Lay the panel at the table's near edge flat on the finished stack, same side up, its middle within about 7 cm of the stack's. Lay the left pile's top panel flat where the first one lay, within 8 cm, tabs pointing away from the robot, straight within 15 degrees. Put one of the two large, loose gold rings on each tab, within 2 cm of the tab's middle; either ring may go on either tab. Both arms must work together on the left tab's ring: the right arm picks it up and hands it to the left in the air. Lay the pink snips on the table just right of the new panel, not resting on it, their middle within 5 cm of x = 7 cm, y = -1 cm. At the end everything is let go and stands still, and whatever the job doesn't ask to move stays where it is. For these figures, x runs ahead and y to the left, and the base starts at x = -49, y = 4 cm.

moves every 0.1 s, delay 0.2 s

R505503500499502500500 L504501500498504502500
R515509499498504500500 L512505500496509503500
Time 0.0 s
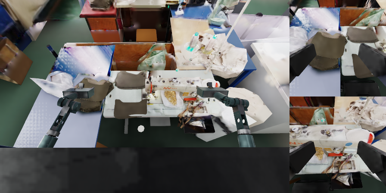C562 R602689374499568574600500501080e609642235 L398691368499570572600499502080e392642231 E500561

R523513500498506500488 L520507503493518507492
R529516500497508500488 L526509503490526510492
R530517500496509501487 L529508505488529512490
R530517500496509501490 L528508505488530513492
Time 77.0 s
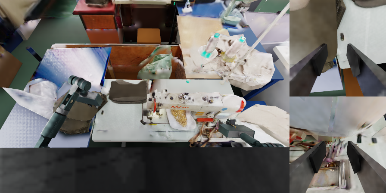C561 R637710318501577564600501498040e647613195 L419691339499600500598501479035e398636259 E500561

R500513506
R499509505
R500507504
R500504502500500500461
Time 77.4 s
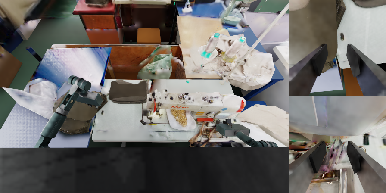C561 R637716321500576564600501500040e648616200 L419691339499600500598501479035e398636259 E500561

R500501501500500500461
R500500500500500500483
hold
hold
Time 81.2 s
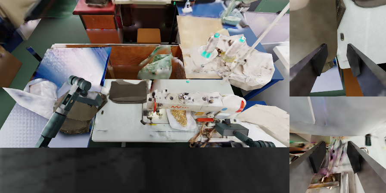C561 R636716321501576565600500498019e646617200 L419691339499600500598501479035e398636259 E500561

hold
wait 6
R500500500500500500539
R500500500500500500539
R500500500500500500522
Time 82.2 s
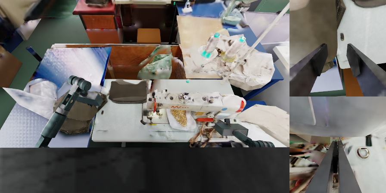C561 R637716322501576565600500498017e645618200 L419691339499600500598501479035e398636259 E500561

hold
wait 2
R500495498
R499490496
R499481491
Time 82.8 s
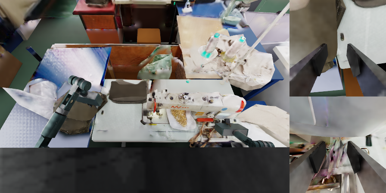C561 R636717321501576564600500498040e645617199 L419691339499600500598501479035e398636259 E500561

R500473487
R501479488
R501486492
R500494496
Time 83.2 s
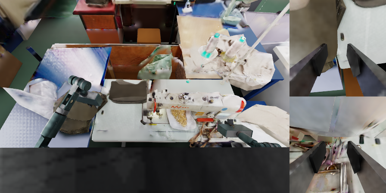C561 R636707317501576565600500498040e646614194 L419691339499600500598501479035e398636259 E500561

hold
hold
hold
R500505502500502501500
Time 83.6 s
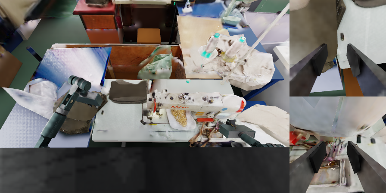C561 R636706316501576565600500498040e645613193 L419691339499600500598501479035e398636259 E500561

R500510505500505501500
R500517509500505501500
R500522511500505501500
R501518509
R499513507
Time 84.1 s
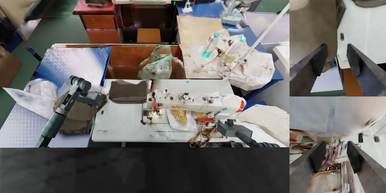C561 R637712319505576564600501491040e641617195 L419691339499600500598501479035e398636259 E500561

R500509505
R500507503
R500504502500500500461
R500501501500500500461
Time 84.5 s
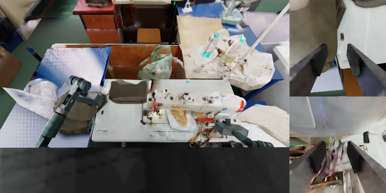C561 R637716321505576564600501490040e639621198 L419691339499600500598501479035e398636259 E500561

R500500500500500500482
hold
hold
hold
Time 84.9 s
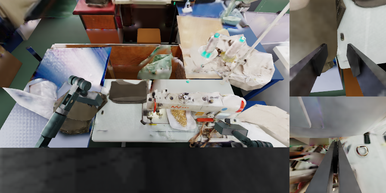C561 R637716322505576565600501490000e639621198 L419691339499600500598501479035e398636259 E500561

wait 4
R500500500500500500539
R500500500500500500539
R500500501500500500522
hold
hold
hold
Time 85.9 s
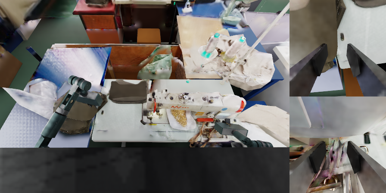C561 R637716322505576565600501490040e639620198 L419691339499600500598501479035e398636259 E500561

R499495497
R499490495
R499481491
R499474488500499499500
R500479489
R500486492
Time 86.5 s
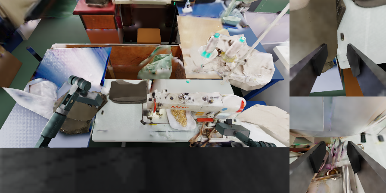C561 R636709318505576564600501491040e639618194 L419691339499600500598501479035e398636259 E500561

R500494496
hold
hold
hold
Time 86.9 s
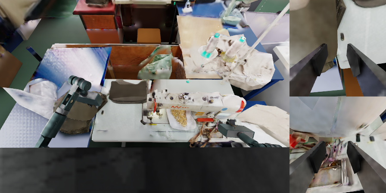C561 R636706316505576564600500491040e639616191 L419691339499600500598501479035e398636259 E500561

R500505503
R501510505
R502517508
R501522510
R501518509
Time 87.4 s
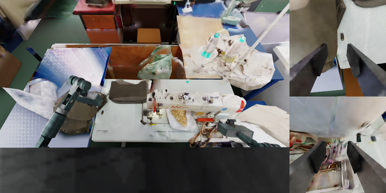C561 R637708317505576564600501491040e639617192 L419691339499600500598501479035e398636259 E500561

R500512507
R500509505
R500507504
R500504502500500500461
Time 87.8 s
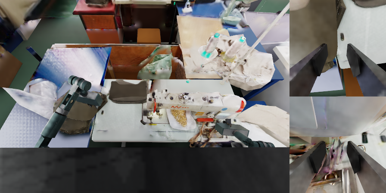C561 R637715321505576564600501491040e639620197 L419691339499600500598501479035e398636259 E500561

R500501500500500500461
R500500500500500500483
hold
hold
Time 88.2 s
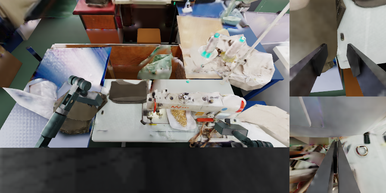C561 R637716321505576564600501491000e639621198 L419691339499600500598501479035e398636259 E500561

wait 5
R500501500500500500539
R500500500500500500539
R500500500500500500522
hold
hold
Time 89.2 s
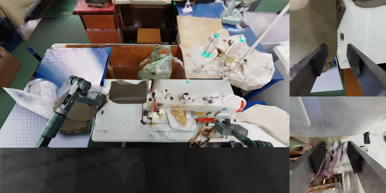C561 R637716321505576564600501491040e639621198 L419691339499600500598501479035e398636259 E500561

hold
R500495497
R499490495
R499482490
R499474487
R500479489
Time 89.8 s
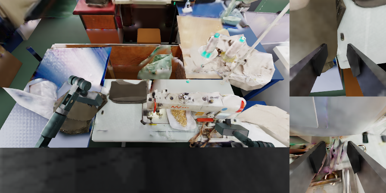C561 R637712319505576564600500491040e639619196 L419691339499600500598501479035e398636259 E500561

R500486492
R500494496
hold
hold
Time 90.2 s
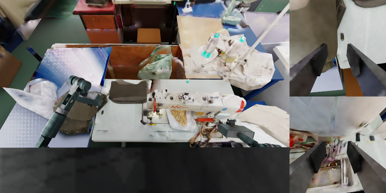C561 R636706316505576564600500491040e640616191 L419691339499600500598501479035e398636259 E500561

hold
R500505502500497500500
R500510505500495500500
R501517508500494500500
R501522510500494500500
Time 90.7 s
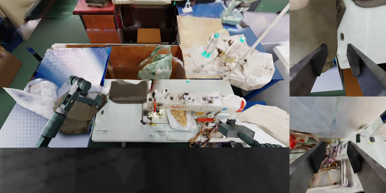C561 R637707317503576565600501495040e643615193 L419691339499600500598501479035e398636259 E500561

R501519508500497500500
R500513507
R500509505
R500507504
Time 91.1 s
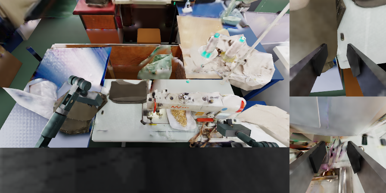C561 R637715320500576565600501499040e649615200 L419691339499600500598501479035e398636259 E500561

R500504502500499500461
R500501501500499500461
R500500500500500500482
hold
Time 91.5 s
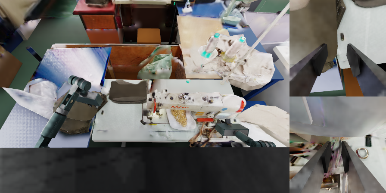C561 R637716321499576565600501500000e649616201 L419691339499600500598501479035e398636259 E500561

hold
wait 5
R500500500500500500539
R500500500500500500539
R500500500500500500522
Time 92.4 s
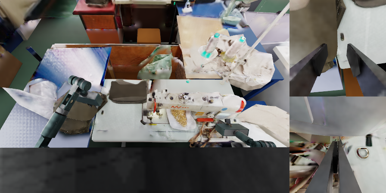C561 R637716321499576565600501500017e649616202 L419691339499600500598501479035e398636259 E500561

hold
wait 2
R500495498
R500490496
R500481492
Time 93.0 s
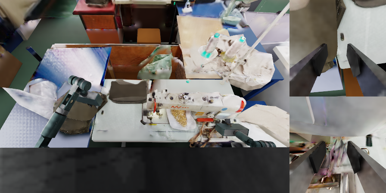C561 R637716321499576565600501500040e649615201 L419691339499600500598501479035e398636259 E500561

R500474488
R500479489500500499500
R501486492
R501493497
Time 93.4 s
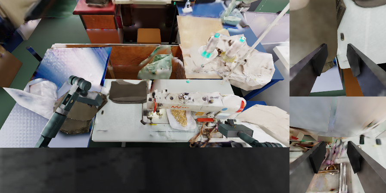C561 R637708317500576565600501500040e649612196 L419691339499600500598501479035e398636259 E500561

hold
hold
hold
R500505503
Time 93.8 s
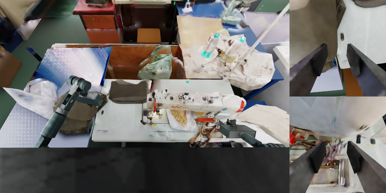C561 R637706316500576565600500500040e649611194 L419691339499600500598501479035e398636259 E500561

R500510505500499500500
R500517509
R501522511499498500500
R500518510
R500513508
